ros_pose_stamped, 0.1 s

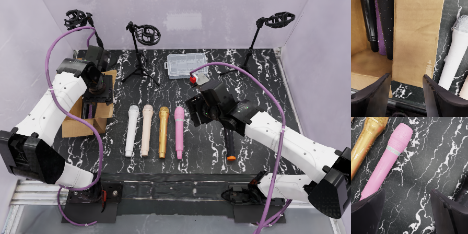R 260 -89 170, 61 37 -70, 52 -86 0, 61. L 299 283 185, 38 24 -89, 13 -97 -21, 45. Camera -131 -17 834, 49 2 -87, 1 -100 -2
right_pose: {position: {x: 0.2603, y: -0.0888, z: 0.1705}, orientation: {x: -0.887, y: -0.246, z: -0.375, w: 0.107}}
right_gripper: {position: 0.0613}
left_pose: {position: {x: 0.2990, y: 0.2834, z: 0.1854}, orientation: {x: -0.971, y: -0.045, z: -0.203, w: 0.115}}
left_gripper: {position: 0.0448}

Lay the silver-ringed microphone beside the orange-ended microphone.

right_pose: {position: {x: 0.2601, y: -0.0885, z: 0.1705}, orientation: {x: -0.887, y: -0.246, z: -0.375, w: 0.108}}
right_gripper: {position: 0.0615}
left_pose: {position: {x: 0.3113, y: 0.3246, z: 0.1935}, orientation: {x: -0.965, y: -0.053, z: -0.225, w: 0.122}}
left_gripper: {position: 0.0437}
